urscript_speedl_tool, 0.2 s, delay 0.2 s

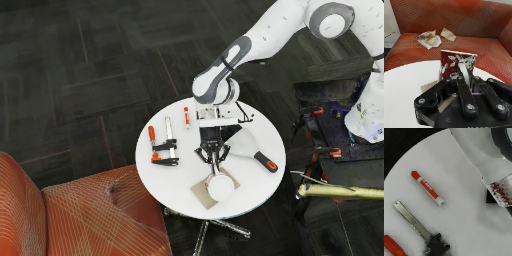R 75 1067 681, 12 52 -85, -97 -11 -21, 13. Camera 1173, -1 77 64, 100 1 0

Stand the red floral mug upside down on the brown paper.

speedl(in_tool([-0.067, 0.000, -0.013, 0.00, 0.00, 0.00]), a=5)
rq_move(255)
